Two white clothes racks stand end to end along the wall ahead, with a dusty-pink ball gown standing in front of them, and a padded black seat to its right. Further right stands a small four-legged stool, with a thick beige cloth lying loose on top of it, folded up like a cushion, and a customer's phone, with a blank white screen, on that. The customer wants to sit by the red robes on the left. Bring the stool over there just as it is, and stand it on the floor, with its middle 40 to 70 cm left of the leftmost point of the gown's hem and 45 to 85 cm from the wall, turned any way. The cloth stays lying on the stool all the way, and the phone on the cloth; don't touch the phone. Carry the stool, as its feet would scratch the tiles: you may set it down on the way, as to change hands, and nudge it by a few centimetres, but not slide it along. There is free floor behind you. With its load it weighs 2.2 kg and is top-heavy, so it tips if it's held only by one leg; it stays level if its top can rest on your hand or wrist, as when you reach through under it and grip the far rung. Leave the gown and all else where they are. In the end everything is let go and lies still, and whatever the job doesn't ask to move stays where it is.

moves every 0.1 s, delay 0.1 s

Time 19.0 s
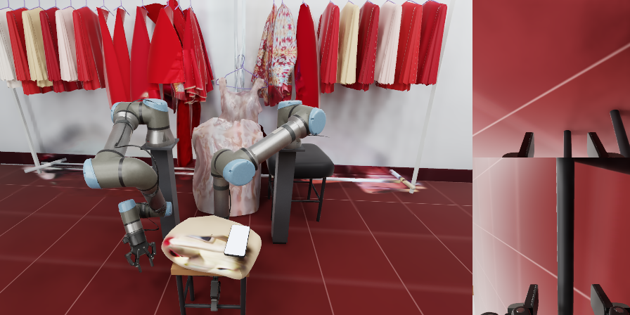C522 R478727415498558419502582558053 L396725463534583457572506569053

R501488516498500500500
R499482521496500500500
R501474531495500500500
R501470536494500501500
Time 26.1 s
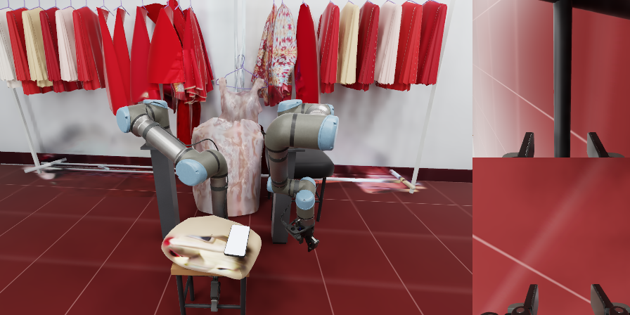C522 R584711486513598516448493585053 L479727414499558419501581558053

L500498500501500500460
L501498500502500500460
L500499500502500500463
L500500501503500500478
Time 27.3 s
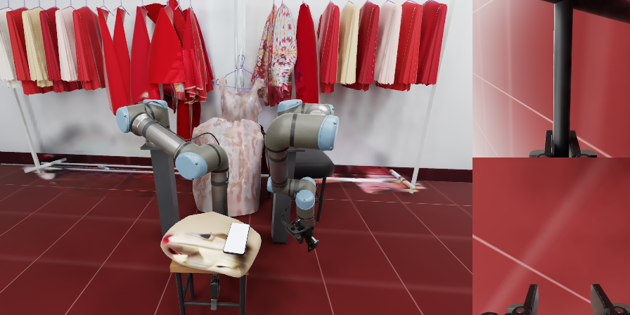C522 R584711486513598516448493585053 L478724415498564423501577564015

L495485499
L481488500499503499490
L471491501499505499490
L453494503499508499490
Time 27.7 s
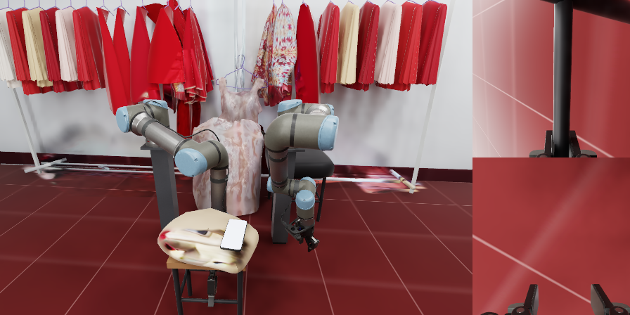C522 R584711486513598516448493585053 L472720416496564423502577564015

L444495505500509500490
L434496506500511500490
L431496507499512500490
L428496508499512499490
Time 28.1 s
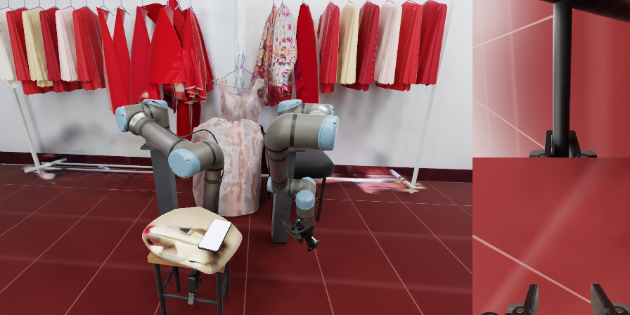C522 R584711486513598516448493585053 L450719417487564424510577563015

L426498510499512499490
L426498511500512499490
L428499511499513500490
L427498513500513500490
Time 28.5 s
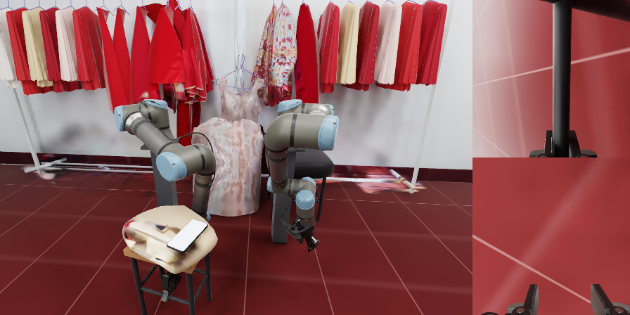C522 R584711486513598516448493585053 L427719420477564427519577561015

L427499514499513500490
L426498515500513500490
L427499516499513500490
L427498517500514500490
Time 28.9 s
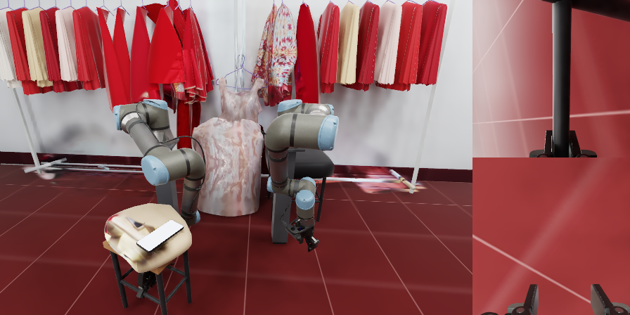C522 R584711486513598516448493585053 L397719424464564432529577557015

L428498518499514500490
L429498520500515500490
L431498520499514500490
L440499520500513500490
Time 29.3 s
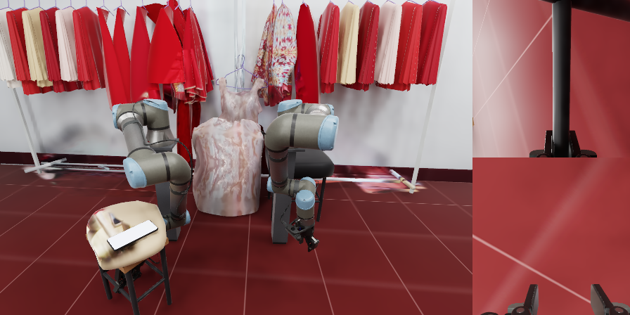C522 R584711486513598516448493585053 L371719430452564440539577551015

L449499518499511500490
L467498512500507500490
L478498508499505500490
L492498502
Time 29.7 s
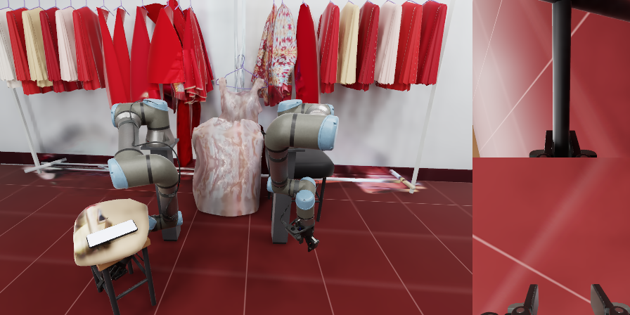C522 R584711486513598516448493585053 L357719435446564445544577547015

L497498500
hold
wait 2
L495499501
L491499503500502500490
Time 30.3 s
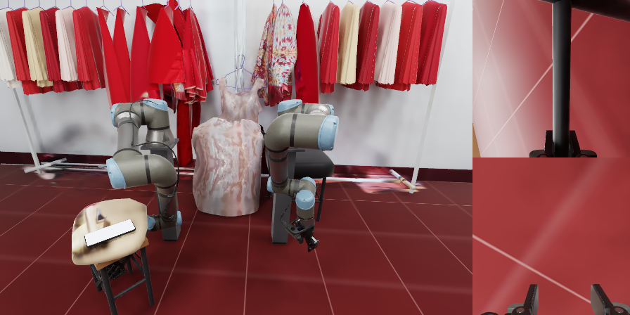C522 R584711486513598516448493585053 L356718435446564445544577545015

L474500511500506500490
L462500518500509500490
L443499528500513500490
L436500534500515500490
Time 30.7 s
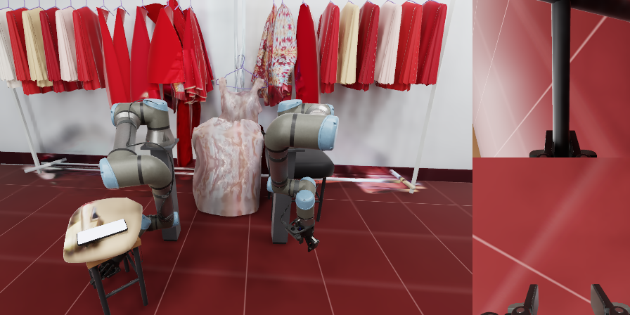C522 R584711486513598516448493585053 L344718440441563450548577541015

L430500541501518500490
L432500543500518500490
L434500549500518500490
L435500551500518500490
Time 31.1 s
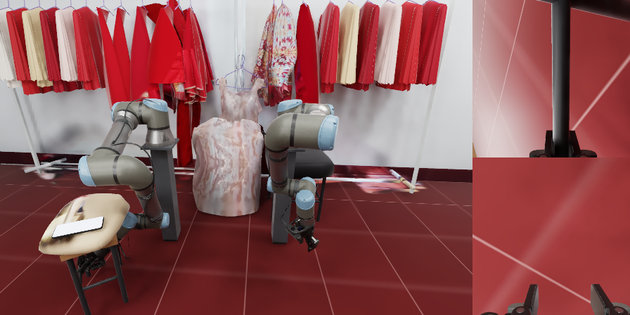C522 R584711486513598516448493585053 L322718453432564463556577531015

L439500556500518500490
L441500559501519500490
L446499561500519500490
L448500564500519500490
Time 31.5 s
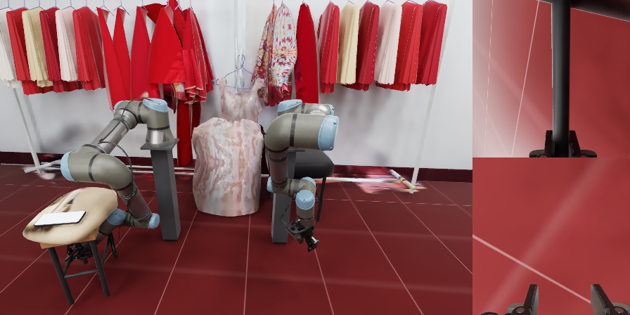C522 R584711486513598516448493585053 L299718472426564479561577518015

L453499567500518500490
L456499570500518500490
L461500573500518500490
L464500574500519500490
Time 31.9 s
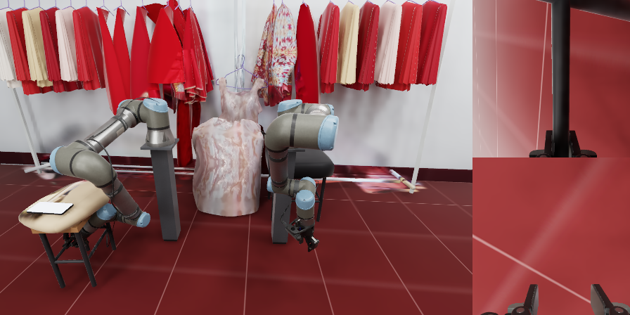C522 R584711486513598516448493585053 L281718496423564497564577503015

L469500576500519500490
L473500578500519500490
L478499579500518500490
L482499581500518500490
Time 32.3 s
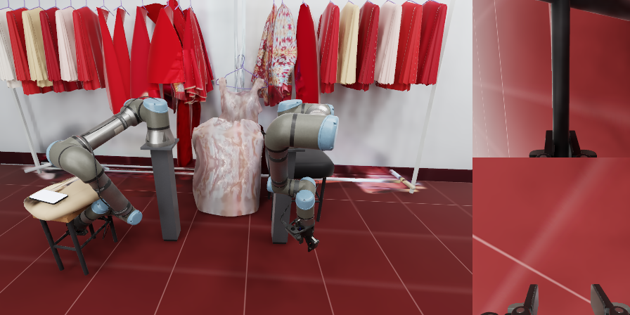C522 R584711486513598516448493585053 L269718523424564515562577488015

L487499582500518500490
L489499582500518500490
L494499582500518500490
L497499582500518500490
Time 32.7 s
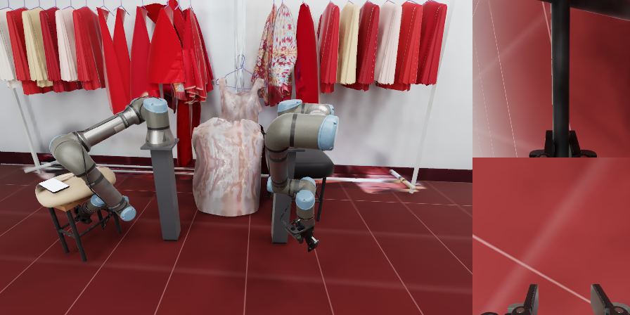C522 R584711486513598516448493585053 L263718556430564533558577473015

L501500581500518500490
L503500582500518500490
L505500581500518500490
L507499581500518500490
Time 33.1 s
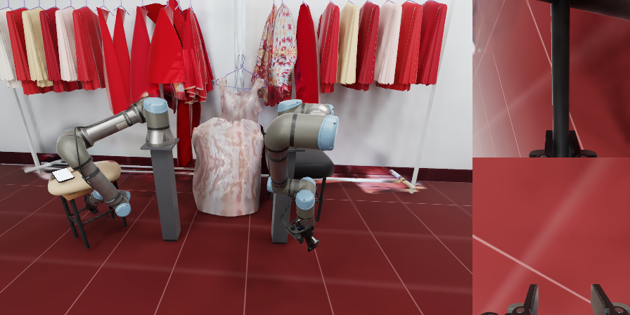C522 R584711486513598516448493585053 L263719582438564546551577462015

L510499580500517500490
L513499581500517500490
L515500580500517500490
L516500580500518500490
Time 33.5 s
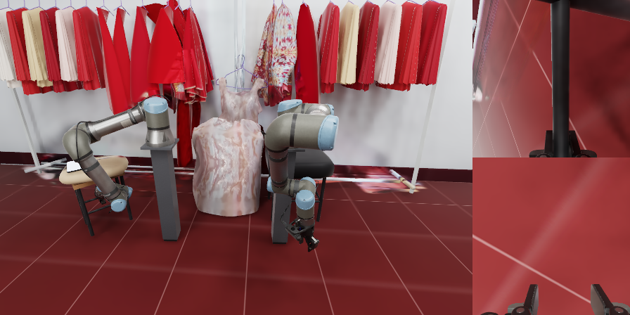C522 R584711486513598516448493585053 L267718615452564560540577451015

L517500579500518500490
L518500578500518500490
L517501572500516500490
L516502566500515500490
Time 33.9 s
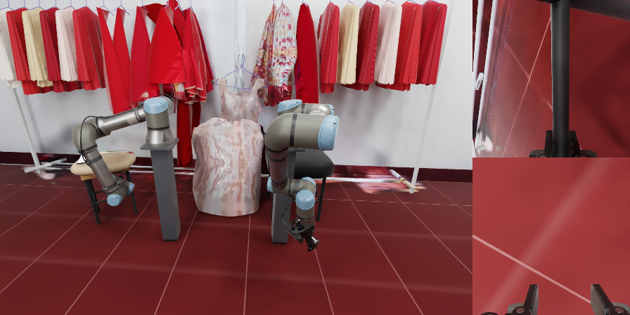C522 R584711486513598516448493585053 L272719640465564569530577444015

L513504553500512500490
L510505544500510500490
L506507527500506500490
L505509517500504500490
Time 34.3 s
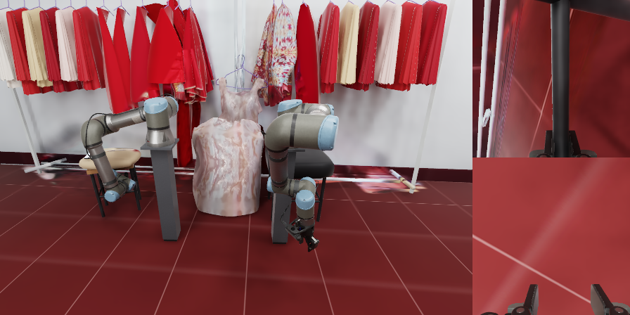C522 R584711486513598516448493585053 L276720659475563573521577440015

L502511506
L501510503
L500509500
L500508500
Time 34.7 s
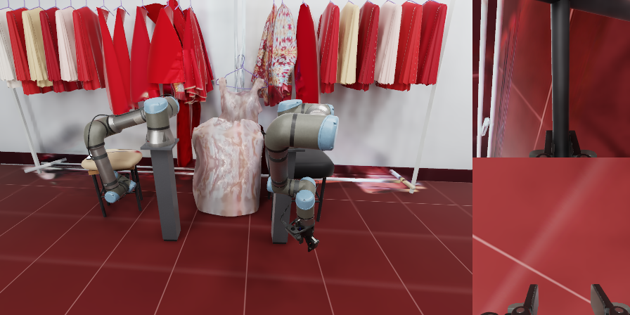C522 R584711486513598516448493585053 L277724661477563574519577440015

L499507500
L500506500
L500503500
hold
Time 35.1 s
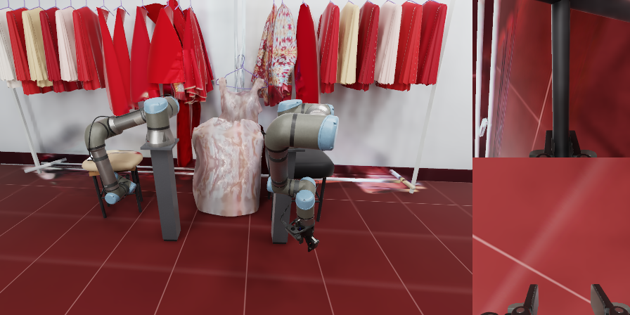C522 R584711486513598516448493585053 L277726662477563574519577440015

hold
hold
L500501500501500500538
L500502500503500501538
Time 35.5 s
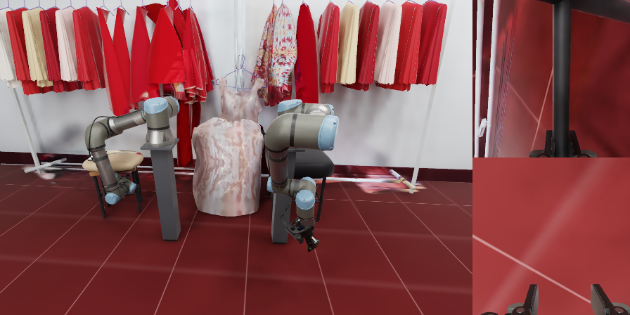C522 R584711486513598516448493585053 L277726662477563574519577440015

L500502500504500501538
L501504500505500501528
L501503499504500501516
L502503498
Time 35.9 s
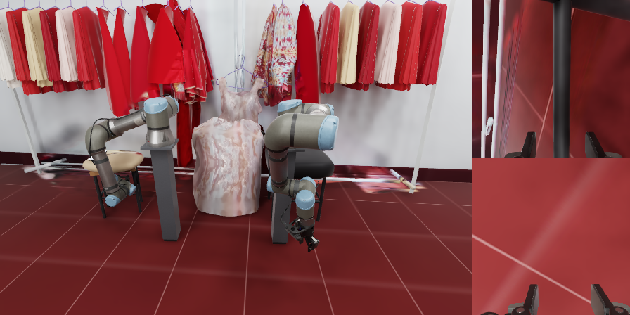C522 R584711486513598516448493585053 L276726662476559577518581444051

L503499496
L503497494
L505488485502500500500
L505481478504500501500
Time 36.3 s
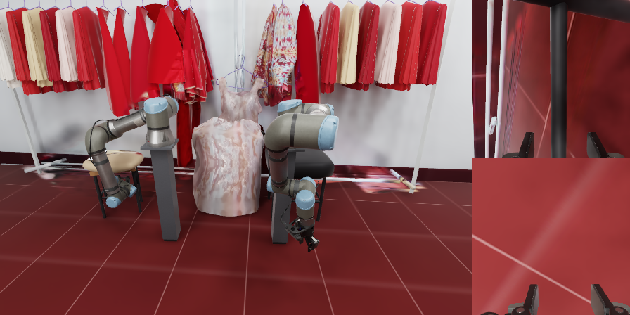C522 R584711486513598516448493585053 L277725660475557578517582445053

L509471466506500501500
L511467460507500502500
L514466450508500502500
L515469447509500503500
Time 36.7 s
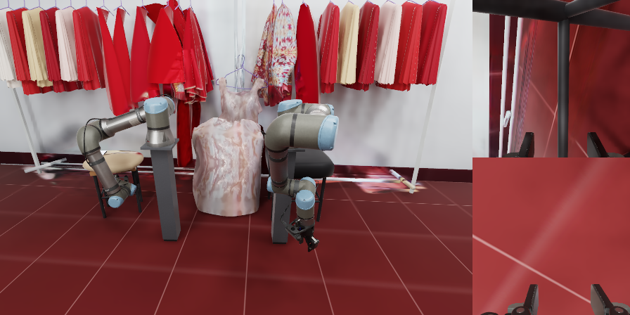C522 R584711486513598516448493585053 L281714646474550583515587453053

L516474443509499502500
L515478443509499502500
L516483442508500502500
L516485442508500502500
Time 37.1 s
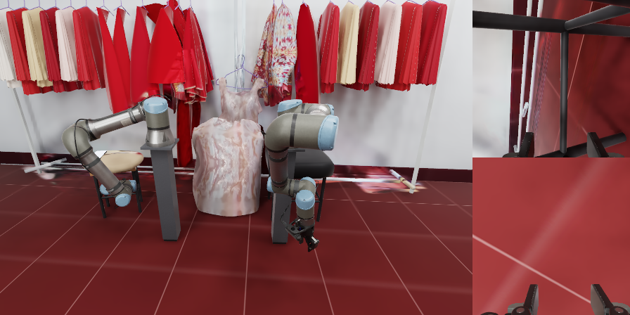C522 R584711486513598516448493585053 L287706629472541587513591462053

L516488442506500502500
L516489443505500502500
L515492448503500502500
L515494453503500501500
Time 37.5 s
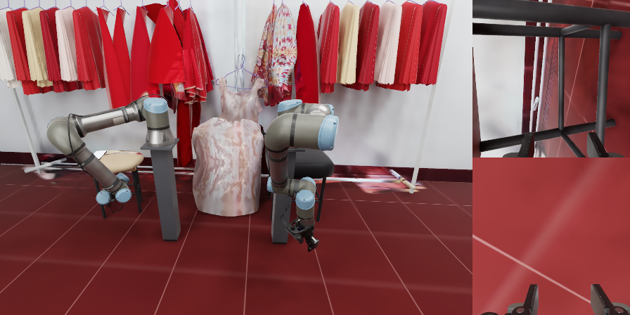C522 R584711486513598516448493585053 L294701606471532590510595469053

L510497468
L507498479
L503499493
L503499497
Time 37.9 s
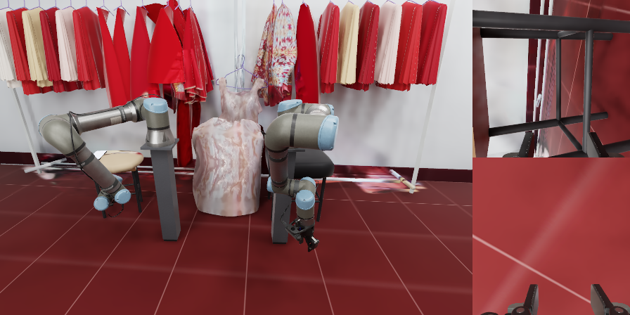C522 R584711486513598516448493585053 L296700596471531590509595470053

L502500501
L502500501
hold
hold
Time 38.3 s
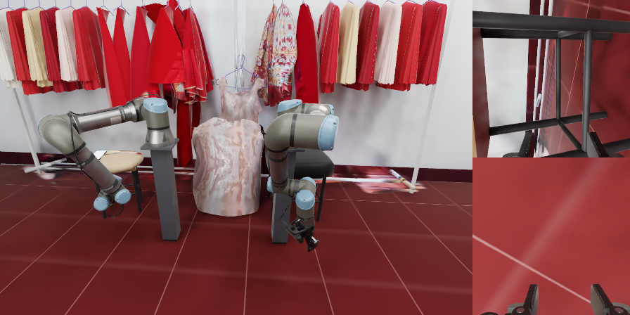C522 R584711486513598516448493585053 L297700597471531590509595470053

hold
hold
hold
hold
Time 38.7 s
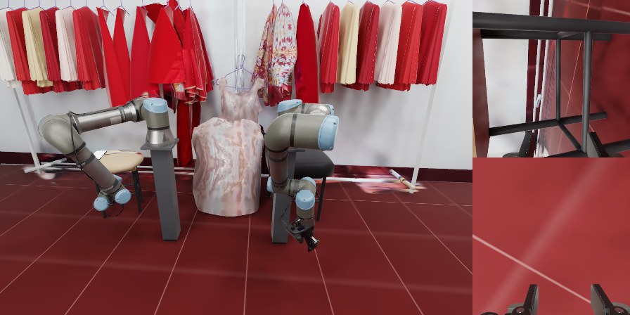C522 R584711486513598516448493585053 L297700597471531591509595470053

hold
hold
hold
hold
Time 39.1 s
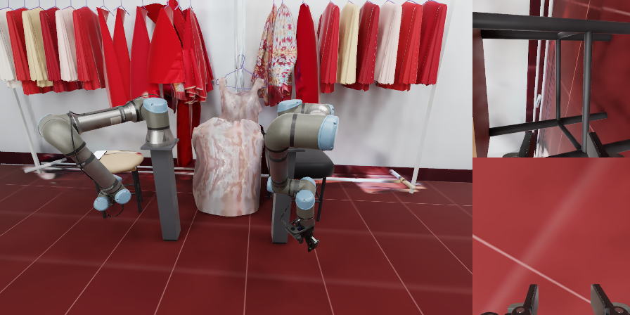C522 R584711486513598516448493585053 L297700597471531591509595470053

done
